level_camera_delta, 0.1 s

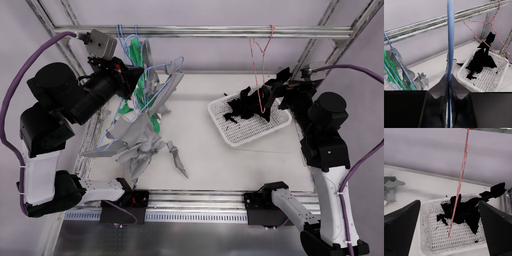R 262 500 440, -22 1 98, 98 1 22, 88. L -140 381 390, 53 1 85, 85 -1 -53, 4. Camera 957, -1 87 50, 100 1 0

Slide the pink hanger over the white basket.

R500500500500500500501 L526519534497492502496
